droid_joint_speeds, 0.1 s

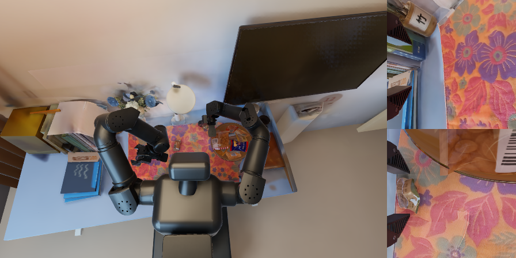R joints -102 -23 131 -74 24 -29 41, 553 -111 31, 29 2 -96, -8 100 0, 66. L joints -141 18 -142 -142 129 77 40, 269 327 178, 31 63 -71, -95 22 -23, 67. Camera -154 -27 1282, 47 1 -88, 0 -100 -1

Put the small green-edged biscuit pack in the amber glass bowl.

[0.10, 0.06, 0.01, 0.11, 0.05, 0.04, -0.08, 0.45, 0.00, 0.00, 0.00, 0.00, 0.00, 0.00, 0.00, 0.36]
